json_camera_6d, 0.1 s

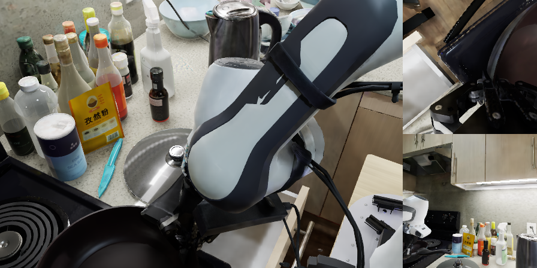R -24 204 629, -21 86 46, -86 5 -50, 6. Camera 669, 0 -74 -68
{"arm": {"position": [-0.024, 0.204, 0.629], "rotation": [0.459, 0.500, -0.734, -0.862, 0.052, -0.504], "gripper": 0.006}}

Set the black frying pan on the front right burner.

{"arm": {"position": [-0.039, 0.206, 0.628], "rotation": [0.468, 0.508, -0.723, -0.852, 0.043, -0.521], "gripper": 0.000}}
